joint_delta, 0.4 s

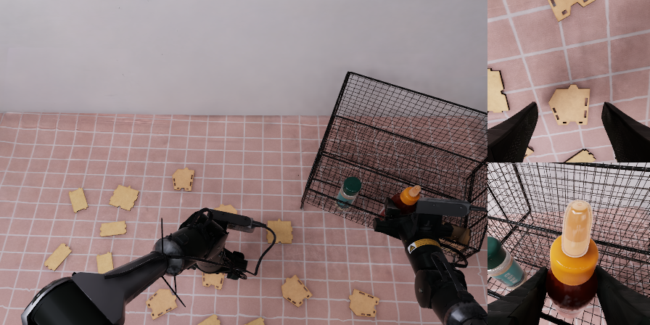R joints -5 79 -24 0 -20 0, 353 -316 130, 84 -4 -54, -7 -100 -2, 49. L joints -42 108 -65 -3 48 -28, 253 67 31, 0 -1 -100, -22 -97 1, 71. Camera 18 8 939, 47 0 -88, 0 -100 1

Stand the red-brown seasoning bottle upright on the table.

R495392385480723517489 L491524518513463481490
